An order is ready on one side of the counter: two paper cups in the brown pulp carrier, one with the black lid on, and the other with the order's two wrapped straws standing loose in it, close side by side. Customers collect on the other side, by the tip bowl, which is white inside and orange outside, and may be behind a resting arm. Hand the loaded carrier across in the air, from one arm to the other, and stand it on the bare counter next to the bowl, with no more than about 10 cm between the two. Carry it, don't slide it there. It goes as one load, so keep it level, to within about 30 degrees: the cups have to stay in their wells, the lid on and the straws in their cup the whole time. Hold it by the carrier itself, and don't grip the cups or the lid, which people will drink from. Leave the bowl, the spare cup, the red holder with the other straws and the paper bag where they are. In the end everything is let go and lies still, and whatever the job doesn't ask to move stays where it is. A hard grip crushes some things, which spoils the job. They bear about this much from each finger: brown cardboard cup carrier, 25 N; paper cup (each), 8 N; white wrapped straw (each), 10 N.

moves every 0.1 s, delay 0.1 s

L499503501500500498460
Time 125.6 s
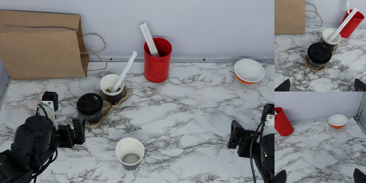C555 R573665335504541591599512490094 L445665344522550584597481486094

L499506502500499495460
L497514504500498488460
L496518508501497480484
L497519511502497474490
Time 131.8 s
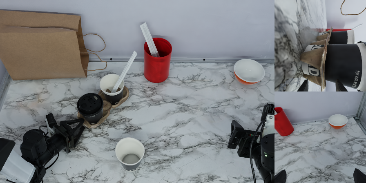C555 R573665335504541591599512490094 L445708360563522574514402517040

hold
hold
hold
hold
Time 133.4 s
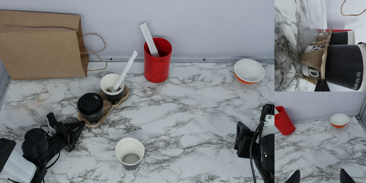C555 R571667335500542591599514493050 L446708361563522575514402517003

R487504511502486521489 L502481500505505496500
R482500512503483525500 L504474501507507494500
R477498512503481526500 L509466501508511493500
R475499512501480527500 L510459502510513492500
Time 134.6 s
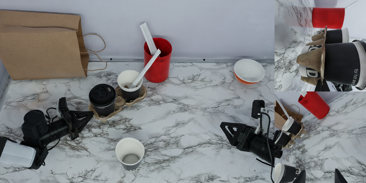C555 R559682344439539569568571519040 L457695364585514551509401513003

R475480516495479522500 L517471498508520499500
R476483515493479521500 L517475497507520499500
R477485515491479519500 L518480497507520499500
R478487515490479518500 L518487496505520500500
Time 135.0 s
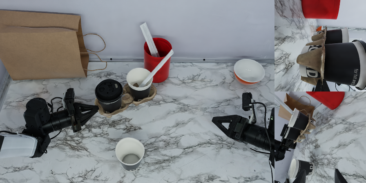C555 R553683349422533553549585520040 L462688366592511538508401508003

R479490515488479517500 L519494495503521500500
R479494514486479516500 L518497495502521500500
R479498513483479514500 L520497494503521500500
R480500513482479512500 L520497493503521500500
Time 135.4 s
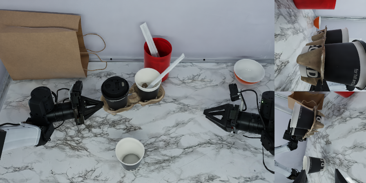C555 R546683356409526533532594515040 L468687368597510521509401506003

R486498507486484509500 L515497491503516500500
R488498504487485507500 L512497491503515500500
R489499501488486506500 L509498492502513499500
R488498505489487506500 L509497494503513499500
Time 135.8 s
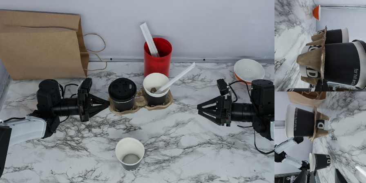C555 R543684360405523520525597507040 L471687367599511512510401505003

R488500504490488505500 L508498495503512499500
R491500499492490504500 L506498493503510499500
R492498498494491504500 L505497493503509499500
R491496498495491504500 L503497493503508499500
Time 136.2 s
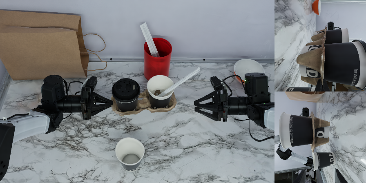C555 R541686363403522513522597500040 L474687367599511506510401505003

R490496500496491504500 L503496494503507499500
R490497501496491503500 L503496494504507499500
R491497499496492503500 L503496494504507498500
R493496496497494503500 L502497494504506498500
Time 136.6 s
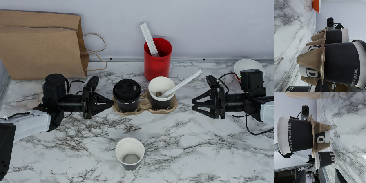C555 R539687365403522507522598497040 L474687367599511503511401505003

R495495494498495503500 L501497494503506498500
R496494494499495503500 L501496495504505498500
R496494495500496503500 L501494495504505498500
R496493496500496503500 L500495496504504499500
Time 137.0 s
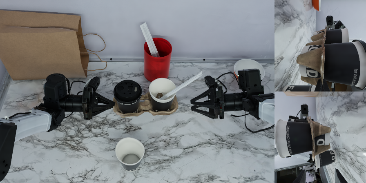C555 R539687364403522506522598495040 L475687367599510501510401505003

R496493497501496504500 L500496497504503499500
R497494497501496503500 L500497498503502499500
R498495498501497502500
R499498499
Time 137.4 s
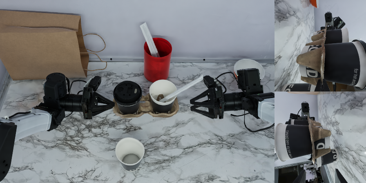C555 R538685364402519503519598497040 L475686366600509498509400502003

hold
hold
hold
hold
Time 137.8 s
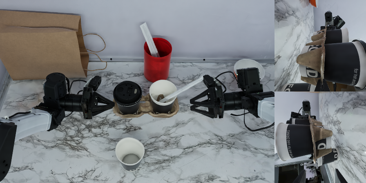C555 R538685363402519502519598497040 L475686366600509498509400501003

hold
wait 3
R494499503500499500500
R487498505500497500500
R482497507500496500500
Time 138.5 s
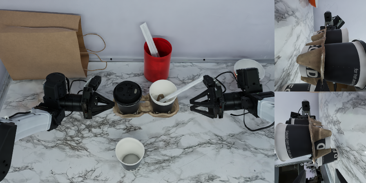C555 R537685364402519501519598498040 L475686366600509498509400500003

R481497506500496500500
R485497503500496499500
R489498501
R491498501
